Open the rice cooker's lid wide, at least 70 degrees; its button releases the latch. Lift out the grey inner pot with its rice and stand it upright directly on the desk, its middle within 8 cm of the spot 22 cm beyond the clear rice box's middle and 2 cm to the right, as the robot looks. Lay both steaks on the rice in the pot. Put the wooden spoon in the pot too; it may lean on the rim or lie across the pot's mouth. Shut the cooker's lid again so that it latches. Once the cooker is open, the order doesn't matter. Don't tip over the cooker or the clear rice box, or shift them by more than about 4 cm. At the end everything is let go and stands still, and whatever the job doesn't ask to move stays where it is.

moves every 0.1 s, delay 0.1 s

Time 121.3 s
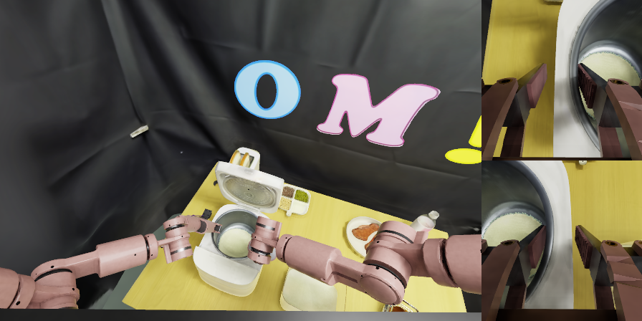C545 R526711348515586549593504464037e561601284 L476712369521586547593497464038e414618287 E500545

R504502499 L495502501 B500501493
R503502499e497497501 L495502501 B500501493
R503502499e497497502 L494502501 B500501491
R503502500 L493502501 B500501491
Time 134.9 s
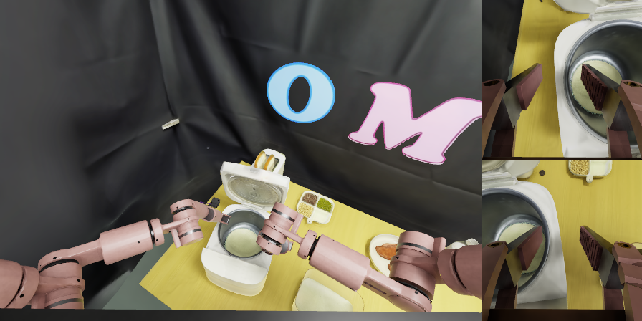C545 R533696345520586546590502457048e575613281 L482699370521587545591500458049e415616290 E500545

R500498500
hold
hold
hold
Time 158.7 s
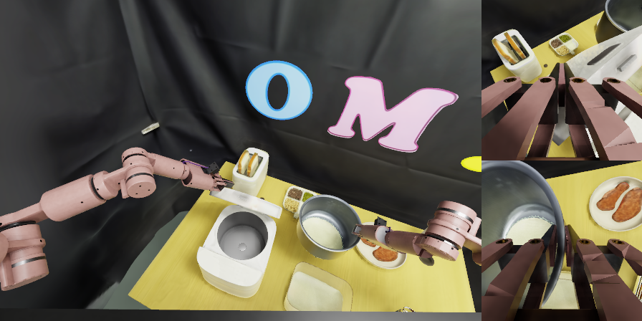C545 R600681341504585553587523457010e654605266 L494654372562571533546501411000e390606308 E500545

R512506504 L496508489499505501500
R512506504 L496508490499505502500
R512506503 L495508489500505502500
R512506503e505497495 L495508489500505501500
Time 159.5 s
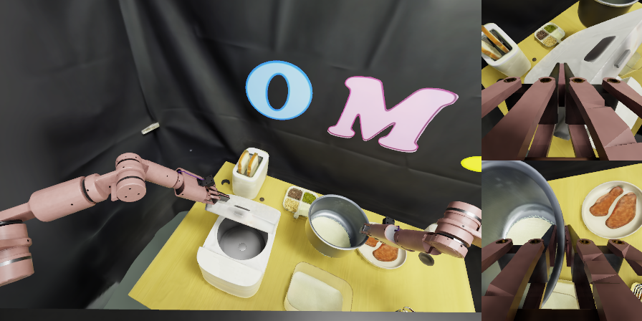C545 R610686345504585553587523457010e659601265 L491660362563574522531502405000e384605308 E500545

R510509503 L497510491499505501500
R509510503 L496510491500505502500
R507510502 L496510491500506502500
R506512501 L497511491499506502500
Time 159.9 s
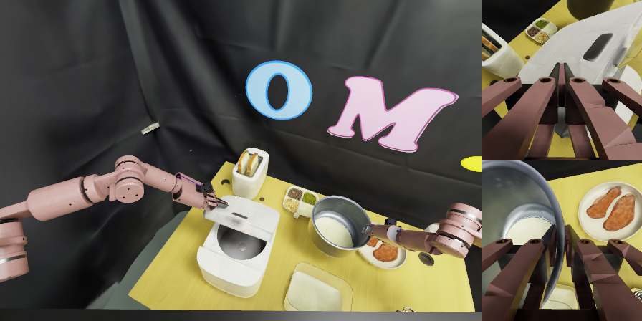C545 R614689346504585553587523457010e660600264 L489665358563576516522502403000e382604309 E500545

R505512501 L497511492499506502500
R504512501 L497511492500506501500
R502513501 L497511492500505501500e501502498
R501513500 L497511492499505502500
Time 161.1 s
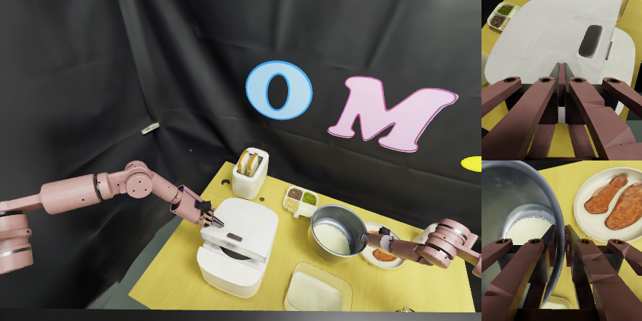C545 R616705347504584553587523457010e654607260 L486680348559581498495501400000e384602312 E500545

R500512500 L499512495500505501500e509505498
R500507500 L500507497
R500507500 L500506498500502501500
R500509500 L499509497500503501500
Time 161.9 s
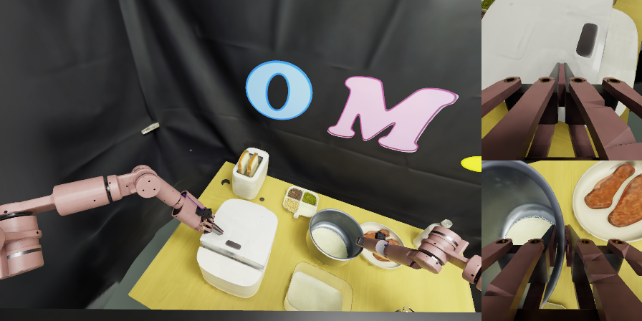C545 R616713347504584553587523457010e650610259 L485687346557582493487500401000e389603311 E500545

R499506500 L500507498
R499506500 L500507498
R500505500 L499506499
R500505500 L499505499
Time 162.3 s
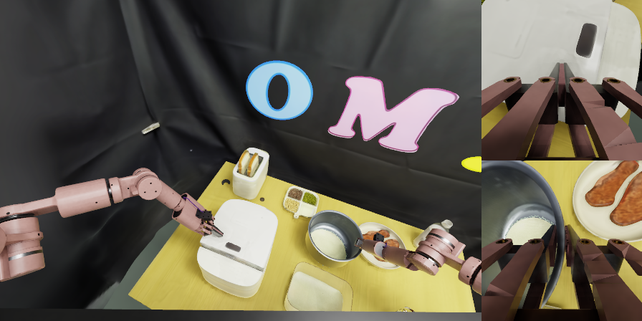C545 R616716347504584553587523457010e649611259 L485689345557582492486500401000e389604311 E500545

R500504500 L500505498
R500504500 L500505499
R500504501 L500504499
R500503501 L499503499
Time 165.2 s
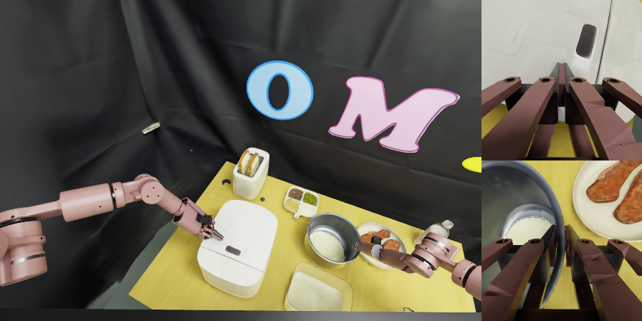C545 R616720347504584553587523457010e646613259 L485694344557582492486501401000e391605309 E500545

hold
R500501500500500500514 L500496500499501500514
R500501500500500500509 L500491501499501501507
R500498499500500500517 L501488503500500500515
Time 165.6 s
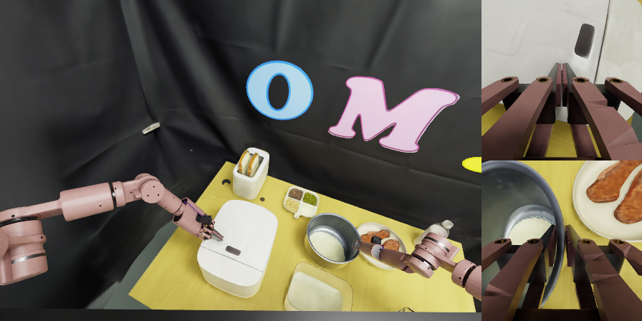C545 R616720347504584554587523457015e646613259 L485693344557582491485500401005e391605310 E500545

R500495496500500500511 L501487502501500500509
R500492495500500500508 L500488502500499500528
R500491493 L500488502500500500523
R500491492 L500488502500500500536
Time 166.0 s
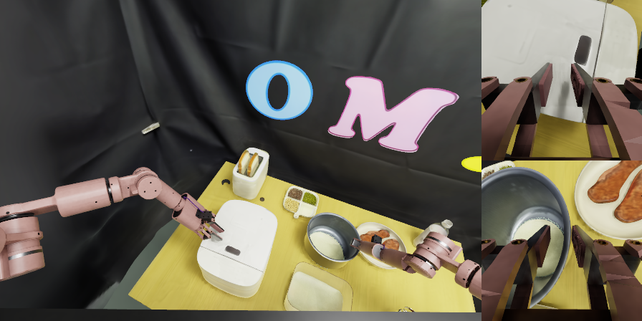C545 R615717346503584554587524457028e647612258 L485688344557582492485500401029e389603311 E500545

R500491492 L501487502500500500525
R501490493 L501488502500500500537
R500490494 L501488503500500500524
R500491495 L500493502500500500515
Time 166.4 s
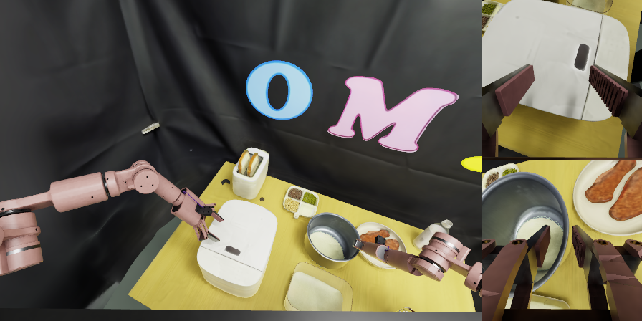C545 R614712343503584554587524457028e650610256 L485682345557582491485500401072e388601312 E500545

R501492496
R501493497
R500494499500500500510
R500494499500500500510
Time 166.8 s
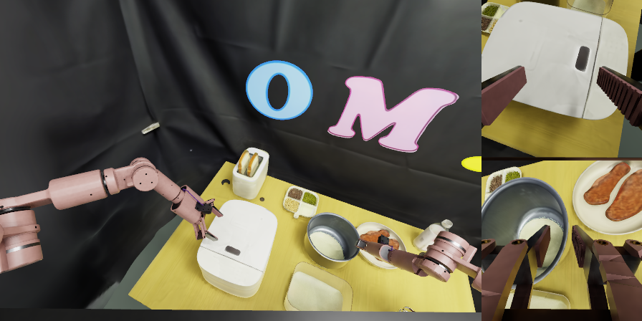C545 R615709342504584554587524457030e653609255 L485681346557582492485500401081e388601313 E500545

R501495499500499500507
R501495500
R501496500500500499507e500501497
R500496500500500499506e499502497
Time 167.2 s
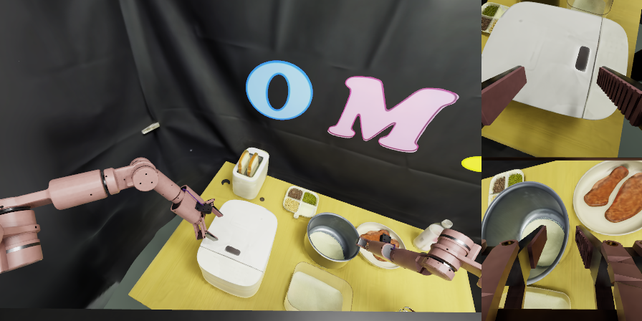C545 R615706342504584554587524457038e654607255 L485681346557582492485500401081e388601313 E500545

R500496500
R500497500
R500498500
R501498499
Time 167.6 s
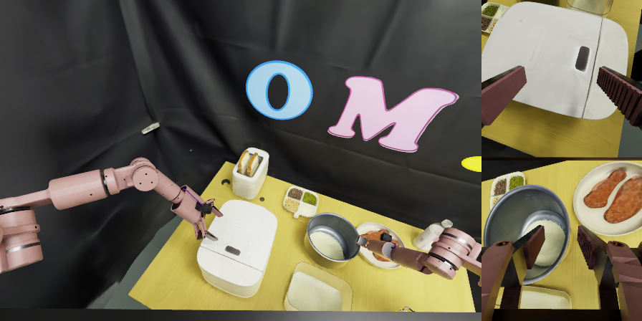C545 R615704342504584554587524457043e654608255 L485681346557582492485500401081e388601313 E500545

R501498499
R500499500500500500507
R500499500500500500507
R500498500500500500505
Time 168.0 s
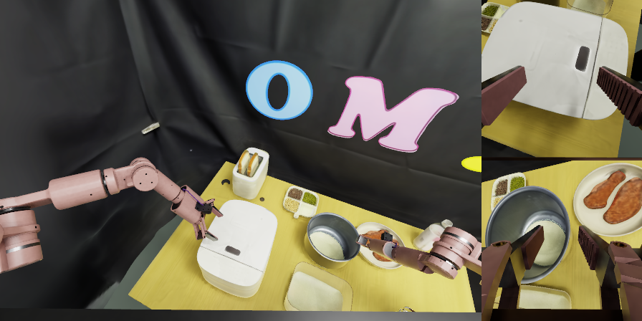C545 R615703342504584554587524457046e655607255 L485681346557582492485500401081e388601313 E500545

R500498500
R501499500
R501499500
R500499499
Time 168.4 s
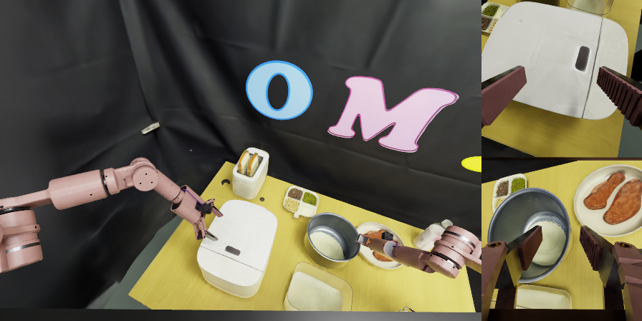C545 R615702342504584554587524457048e655607255 L485681346557582492485500401081e388601313 E500545

R500499499
R501499500
R501498500
hold
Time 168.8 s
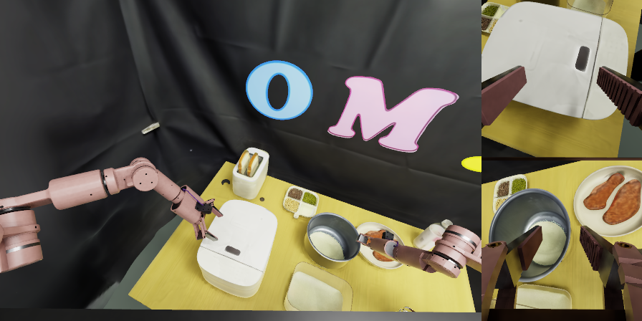C545 R615701342504584554587524457048e656606255 L485681346557582492485500401081e388601313 E500545

hold
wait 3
R504502503498502501500
R509504506497504501500
R511505508497505501500
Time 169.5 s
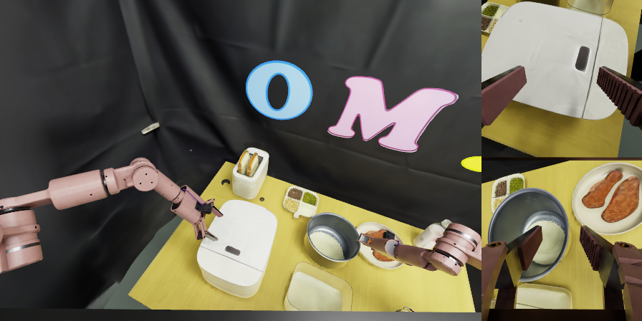C545 R616702342504585552586524455048e656606256 L485681346557582492485500401081e388601313 E500545

R511506508496505502500
R511505508496505502500
R511504508497505501500
R510504508497504501500
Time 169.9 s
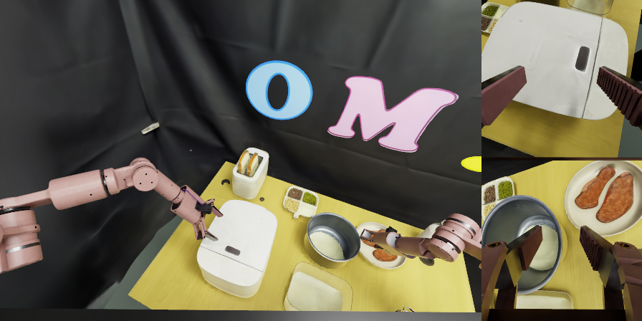C545 R621704345506588547581523447048e656605260 L485681346557582492485500401081e388601313 E500545

R510505508497504502500
R511505508497505502500
R510505508496505501500
R510505508496505501500
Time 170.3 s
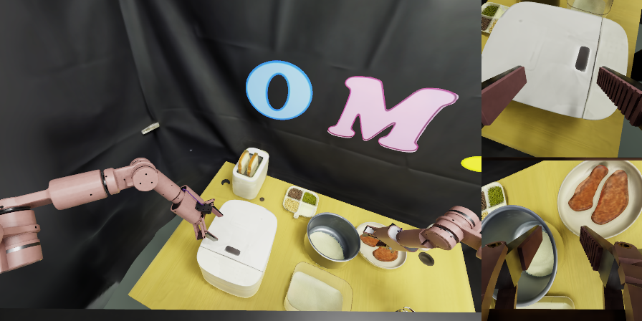C545 R626706348507590542577522440048e656604264 L485681346557582492485500401081e388601313 E500545

R509505508497505502500
R510505507497504502500
R510505507496505502500
R510505508496505501500
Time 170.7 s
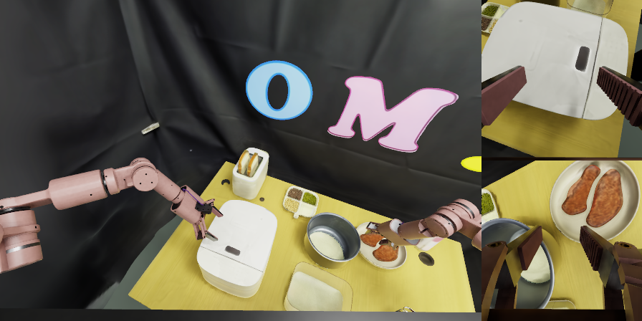C545 R630708350507593536572520433048e655604269 L485681346557582492485500401081e388601313 E500545

R510504508497504501500
R510504508497505502500
R510505507497505502500
R509505507497505502500
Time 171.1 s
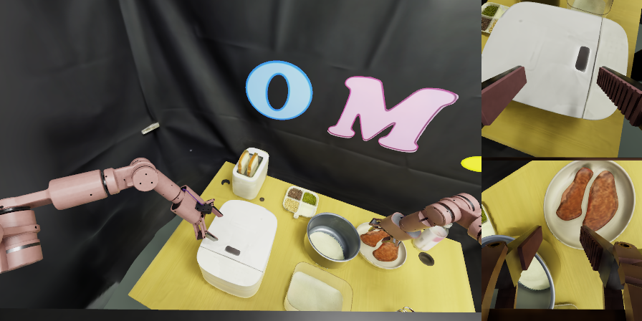C545 R635710354507595531566518427048e652604273 L485681346557582492485500401081e388601313 E500545

R510505507496505502500
R510505508496504501500
R509505509497505501500
R509505508497505502500
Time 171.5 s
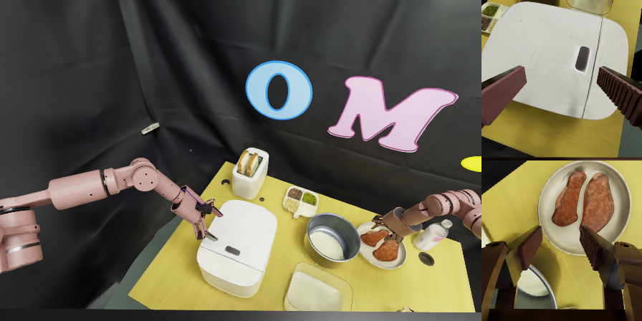C545 R640712356507597525560516422048e649604279 L485681346557582492485500401081e388601313 E500545

R509505507496505502500
R509505508496505502500
R509505508497505502500
R510505507497505501500
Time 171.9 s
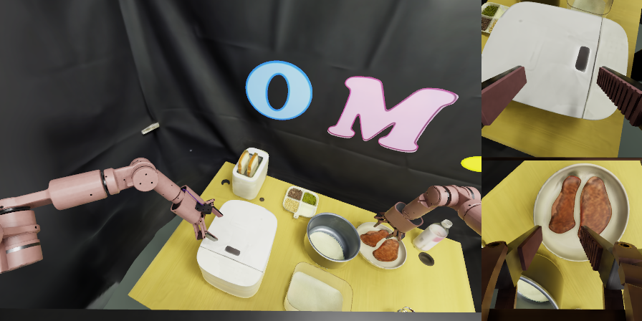C545 R645715359506598519554513417048e644604286 L485681346557582492485500401081e388601313 E500545

R509505508497505502500
R508505508496505502500
R509505506496505502500
R504501505498503501500
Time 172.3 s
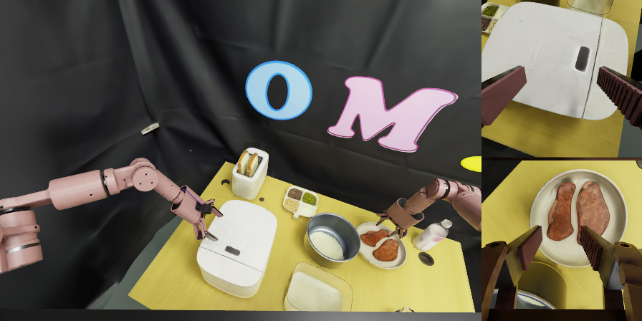C545 R649717362505599513547509412048e637601295 L485681346557582492485500401081e388601313 E500545

R503502504498503501500
R506504506498504501500
R501503504498504502500e500506510
R505504506499502501500e505514504 L500503500
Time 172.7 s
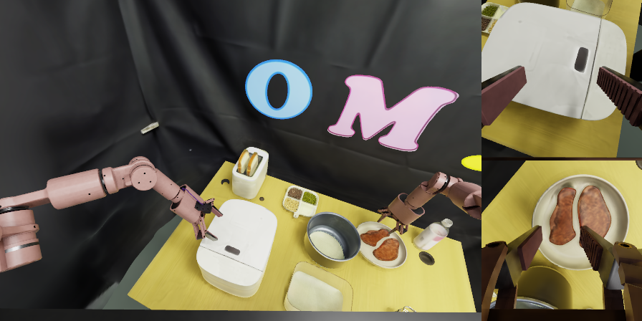C545 R650716365503599510543508410048e630595306 L485680346557582491486500401081e387601313 E500545

R507504504498503501500
R506505504498503501500
R505504505499502501500 L500496500
R505503504499502500500 L499495500
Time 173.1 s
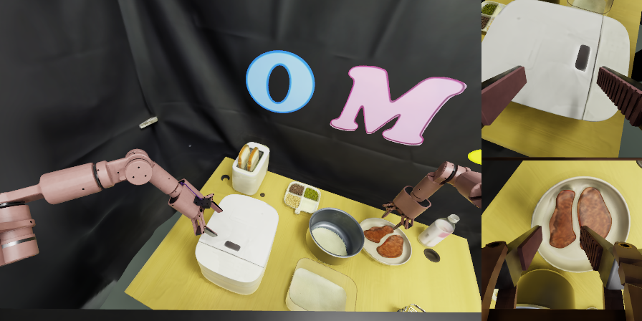C545 R652708368502600507540506409048e631590310 L485672346557582492486500401081e385597315 E500545

R503502503498502501500e504511504 L499492499
R504504504499502501500e505513502 L499494500
R505504503 L500495500
R502502502498501501500 L500493500e496509506
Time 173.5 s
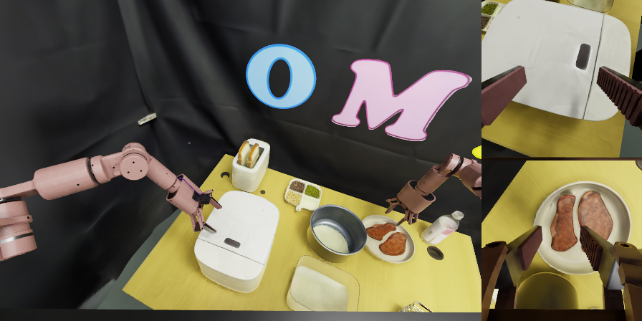C545 R657706373501600506538505408048e636590315 L488669348557582493487500401081e387599316 E500545

R503502503 L500494500
R502503503500501500500 L500496500
R501502501 L499494499
R502502501499501501500 L500494499
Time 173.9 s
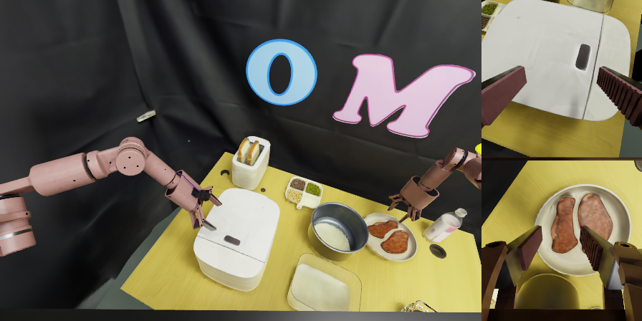C546 R657703370501600505536504407049e634588313 L486666347557582492486500401081e384598318 E500545

R502502501 L500496500
R502503502499501500500
R502501502 L500497499
R502503503 L500497500
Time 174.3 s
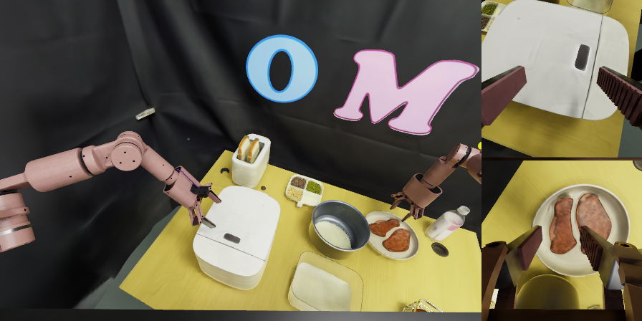C545 R655698373500600503536503407049e633584317 L485660348557582492487500401081e383594319 E500545

R501502501499501501500 L499496500
R501502501 L500496500e498509505
R502503502
R502502501499501500500 L500497499
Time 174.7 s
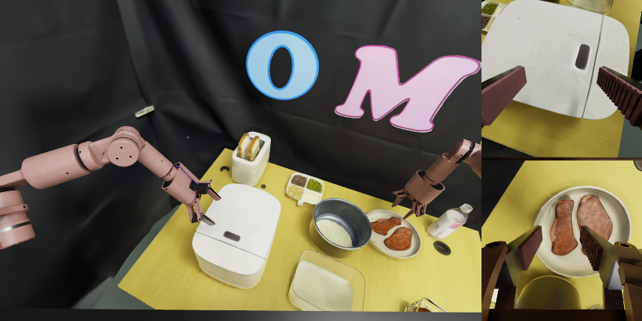C545 R652695370500600502534502406049e630583314 L480656344557582493487500401081e378593315 E500545

R501502502 L500497499
R501503502
L499497500
L500496500
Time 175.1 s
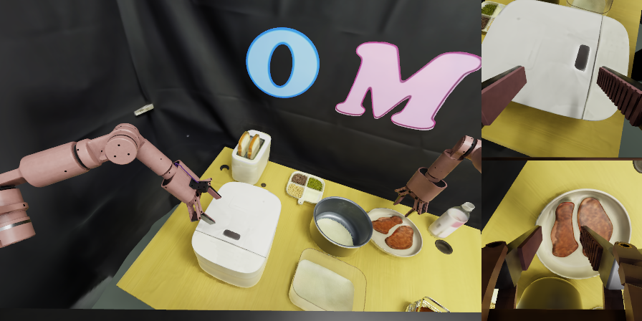C545 R653689373500600502534502406049e631578317 L481650345557582493488500401081e379589317 E500545

L500497500
hold
hold
hold
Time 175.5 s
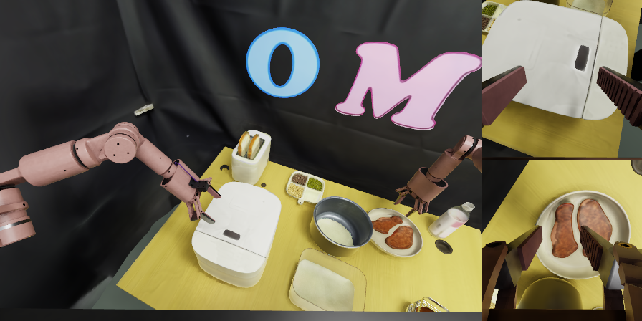C545 R654689373500600502534502406049e631578317 L481650345557582493488500401081e379588317 E500545

hold
hold
R499506500
R498511499
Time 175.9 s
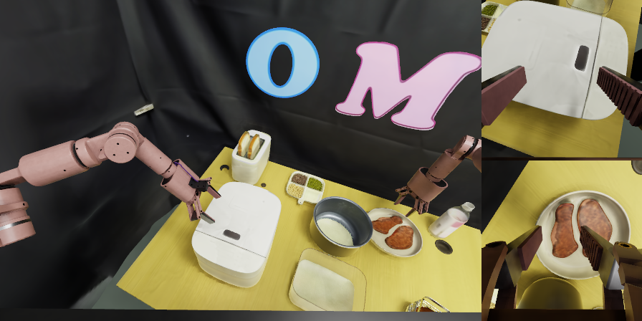C545 R654689373500600502534502406049e631579317 L481650345557582493488500401081e379588317 E500545

R497513498
R498514499
R498513499500500500496
R498514500
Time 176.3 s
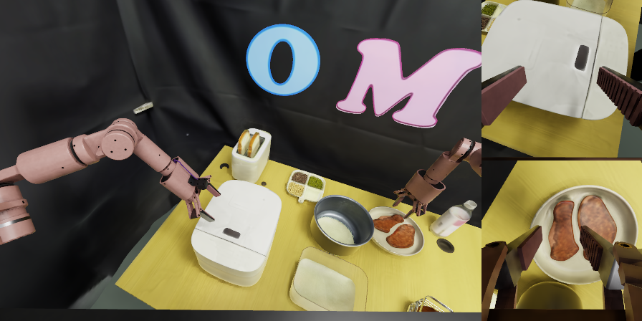C545 R659692372500600502533502406048e636580316 L487648346557582492487500401081e385588319 E500545

R498513499 L500497500
R498513499 L500497499
R500510500
R499507501 L500498500
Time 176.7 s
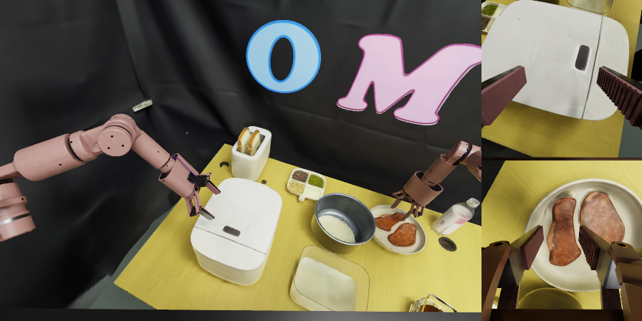C545 R653696369500600502533502405046e629584314 L482647344557582492486500401081e379589318 E500545

R499509500 L500497500
R500511500
R501508500 L500497499
R500508500 L500498500
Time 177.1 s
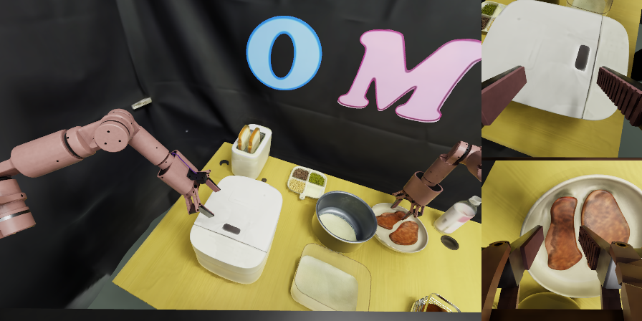C546 R653697370500600502532502405046e629584315 L481644345557582492486500401081e379588320 E500545

R500507499 L500497500
R500506500 L500497500
R500506500
R500504500 L500497500
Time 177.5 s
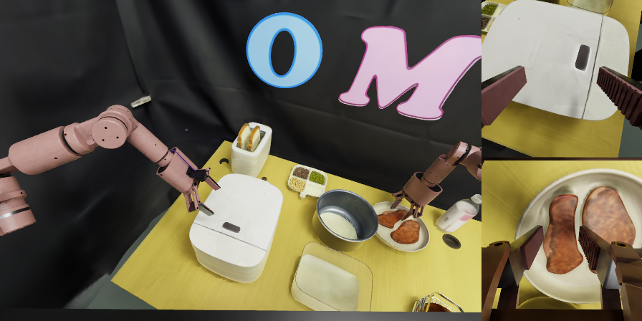C545 R651698375500600502532502405046e627586320 L480643351557582492486500401081e377588326 E500545

R500504500 L500497500
R500505500
R499505500
R500505501
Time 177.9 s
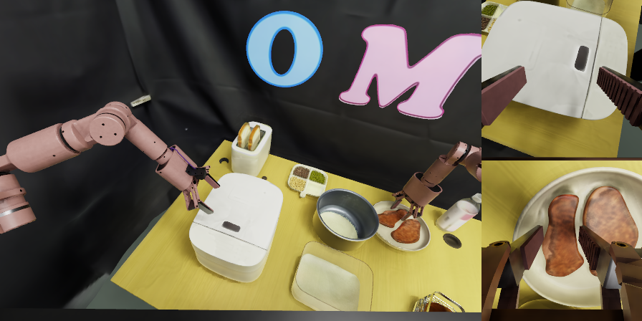C545 R651699375500600502533502405046e627586320 L480642351557582492486500401081e377587327 E500545

R500503500
R500503500
R500503500
R500503500
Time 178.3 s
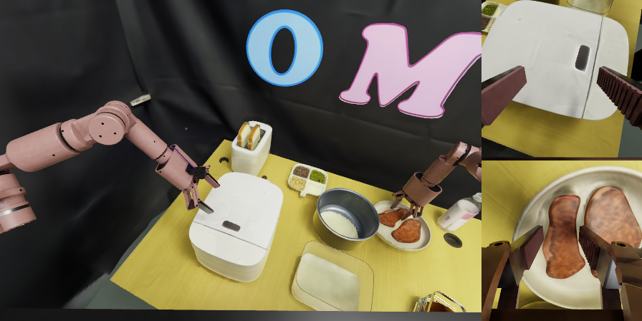C546 R654696370500600502533502405046e630582315 L483638345557582492486500401081e380584321 E500545

R500503500
R500503501
R500503501
R501504501
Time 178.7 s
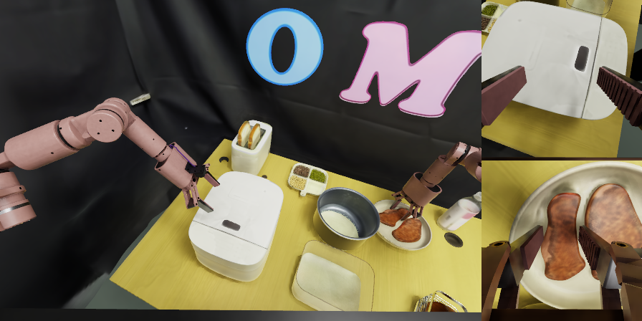C546 R653696370500600502533502406046e629582316 L483636345557582492486500401081e380583321 E500545

R500503500
R500503500
R500503500
R500503500
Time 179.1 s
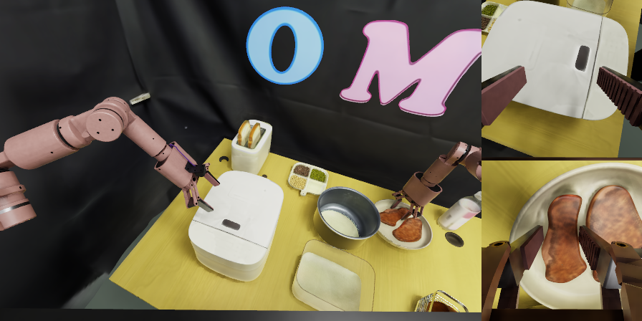C546 R654695370500600502532502405046e629582316 L483636345557582492486500401081e380583322 E500545

R500502500499500500460
R500501500499500501460
R500501501500500500466
R500501500500500500466
